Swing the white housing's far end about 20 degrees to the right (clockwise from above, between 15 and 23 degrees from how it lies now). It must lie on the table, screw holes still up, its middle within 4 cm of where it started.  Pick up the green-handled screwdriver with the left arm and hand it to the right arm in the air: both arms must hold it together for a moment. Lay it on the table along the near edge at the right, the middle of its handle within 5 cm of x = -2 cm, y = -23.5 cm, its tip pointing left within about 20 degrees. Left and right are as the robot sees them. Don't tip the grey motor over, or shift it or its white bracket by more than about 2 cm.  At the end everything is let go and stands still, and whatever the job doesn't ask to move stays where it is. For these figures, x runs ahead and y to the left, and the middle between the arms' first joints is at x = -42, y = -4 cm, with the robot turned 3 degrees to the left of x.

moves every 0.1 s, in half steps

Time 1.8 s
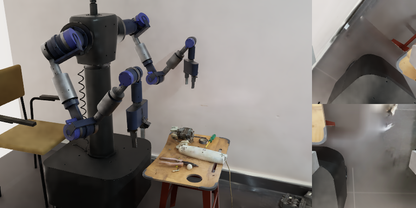C520 R480667576502600501467501406089e422653587 L556669800499600502536502407090e500655803

L500502475499504496500
R497504499 L497506450501508496500
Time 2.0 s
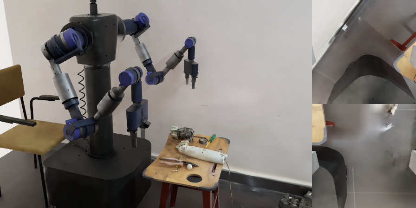C520 R480667576502600501467501406089e422653587 L556669797501600501534501406090e499655801

R497504499 L495508415501514491500
L494512388500518487500
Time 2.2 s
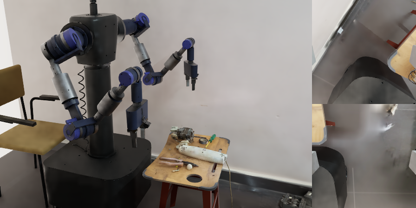C520 R480667576502600501467501406089e422653587 L556670786505600501528499404090e496655797

L493514379500520487500
L493516379500520487500
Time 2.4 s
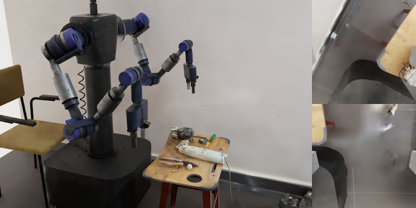C520 R480667576502600501467501406089e422653587 L556671773511599500521497402090e492655792

L493518379499522485500e474502488
L492518382499522485500e485502499
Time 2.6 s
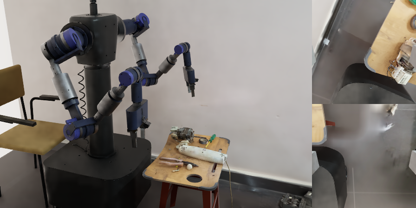C520 R480667576502600501467501406089e422653587 L556672759517599498512495401090e489655790

L493522384500520487500
L495522383500520487500
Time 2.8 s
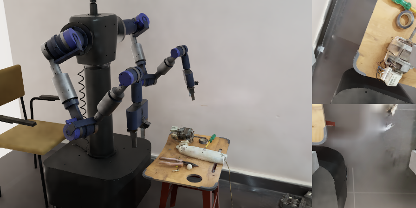C520 R480667576502600501467501406089e422653587 L556674750520598496506495400090e488655789

L495524383500520487500e508496497
L495528383500520487500e521494505
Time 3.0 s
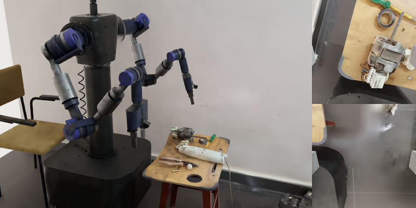C520 R480667576502600501467501405089e422653587 L555676735525597493498494400090e487654788

L497532389501520485500
L496532387501520485500
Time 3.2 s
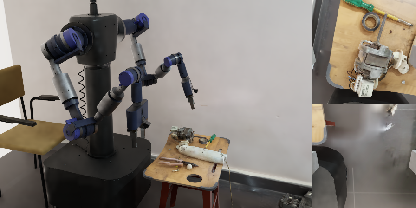C520 R480667576502600501467501405089e422653587 L555680721531595491488494401090e489653787

L495536385499520485500e525486487
L495538385499520485500e537482491
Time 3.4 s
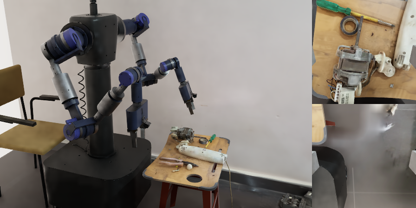C520 R480667576502600501467501405089e422653587 L554683707535593487479494402090e491651785

L499546394502520487500
L498548393501520485500
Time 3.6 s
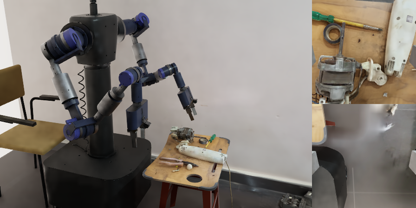C520 R480667576502600501467501405089e422653587 L554688695539591484471496404090e493649782

L499558394499520485500
L498566399499520485500e527474475
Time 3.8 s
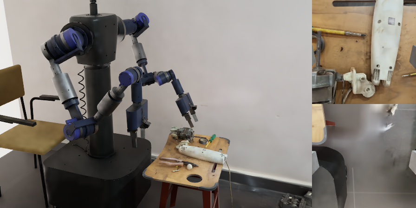C520 R480667576502600501467501405089e422653587 L554694683543588480463496407090e493647779

L497562420500516487500e534474482
L503558444500514489500
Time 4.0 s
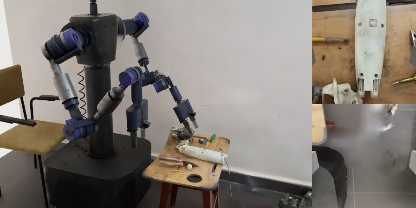C520 R480667576502600501467501405089e422653587 L553699676545586477459498409090e496645777

L503544467502508493500
L500532481501504497500
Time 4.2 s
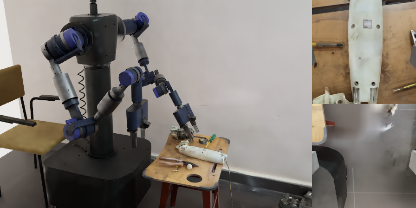C520 R480667576502600501467501405089e422653587 L554704671547585476455499411090e496643775

L500518494e517492500
L501508504e517494507
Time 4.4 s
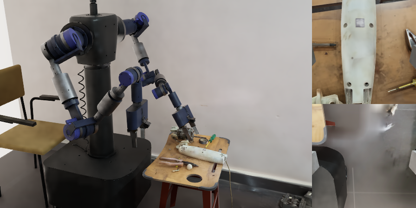C520 R480667576502600501467501405089e422653587 L553705669546585475454499411090e497643774

L505504509
L501504508
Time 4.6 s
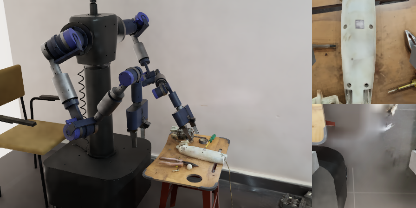C520 R480667576502600501467501405089e422653587 L553705669547585475454499411090e498642775

L500504506
L502506506
L501504504
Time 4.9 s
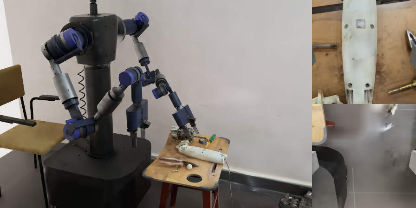C520 R480667576502600501467501405089e422653587 L553705669547585475454499411090e498642775

L499502504
hold
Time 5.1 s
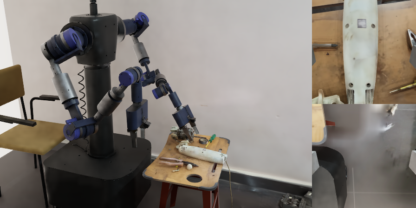C520 R480667576502600501467501405089e422653587 L553705670547585475454499411090e498643775

hold
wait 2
L506520498
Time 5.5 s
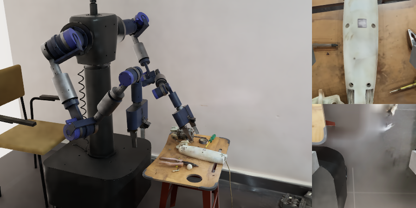C520 R480667576502600501467501405089e422653587 L553706670547585475454499411090e498643775

L512540498
L516568498
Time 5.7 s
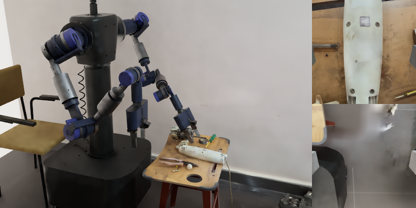C520 R480667576502600501467501405089e422653587 L556712670547585476455499411090e498642774

L516588498499502498500e507490489
L512580498e508486487
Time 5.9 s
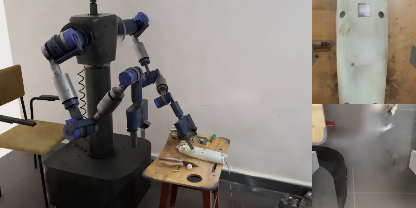C520 R480667576502600501467501405089e422653587 L556721670547585475454499411090e498642773

L509566497
L506544498
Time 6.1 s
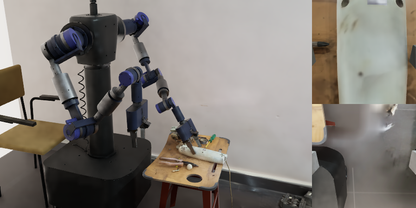C520 R480667576502600501467501405089e422653587 L559727671547585476454500411090e498641772

L499528498
L499512498500500500470
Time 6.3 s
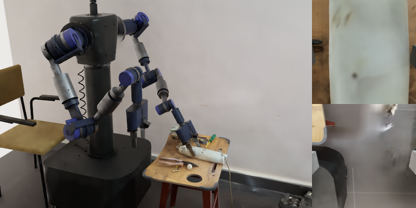C520 R480667576502600501467501405089e422653587 L558730670547585475454499411082e497640771

L499504498502500499470e507494495
L499500498500500500488
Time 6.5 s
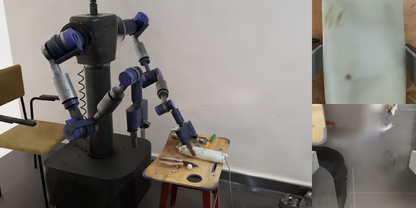C520 R480667576502600501467501405089e422653587 L557730669547585475454500411070e498639770

L502498499500500500492
L501500502500500500492
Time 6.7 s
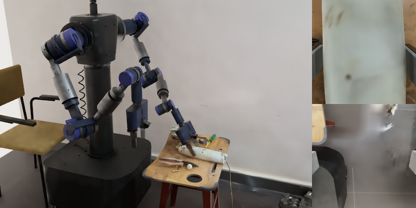C520 R480667576502600501467501405089e422653587 L558730670547585475454500411070e498639770

L500500500500500500492
hold
